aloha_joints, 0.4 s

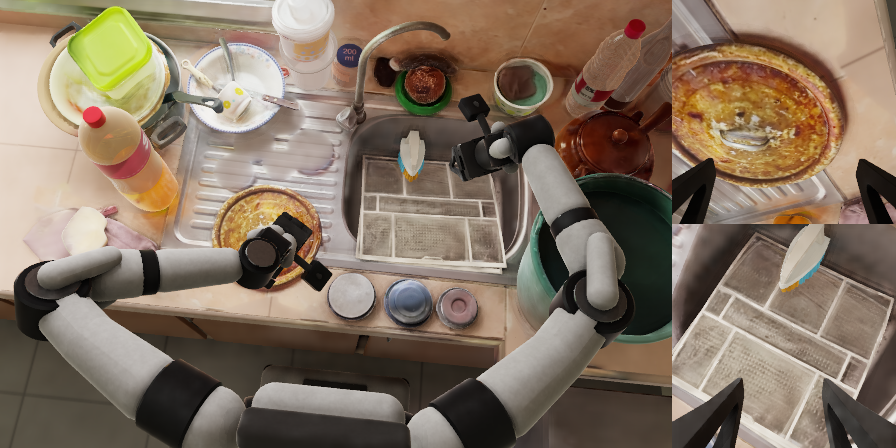R joints -77 43 -70 -73 77 57 -20, 518 -222 173, 23 29 -93, 45 -88 -16, 50. L joints -78 57 -95 -132 -19 42 -65, 319 129 112, 9 15 -98, -86 51 0, 89. Camera 3 -10 1225, 33 2 -94, 8 -100 0
[-1.361, 1.001, -1.666, -2.307, -0.325, 0.734, -1.137, 0.98, -1.337, 0.758, -1.225, -1.266, 1.347, 1.001, -0.357, 0.55]

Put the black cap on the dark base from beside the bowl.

done
